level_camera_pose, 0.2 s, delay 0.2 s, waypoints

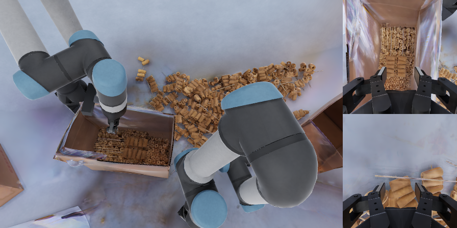R 281 1071 253, -14 98 10, -87 -17 47, 52. L -191 717 301, -17 98 2, 8 -1 100, 49. Camera 1107, 0 91 42, 100 0 0
R570768313486598510413483547052 L452679325483598502508499600049

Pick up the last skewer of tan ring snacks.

R569769313486598511414483548052 L452679325482598502507500600049
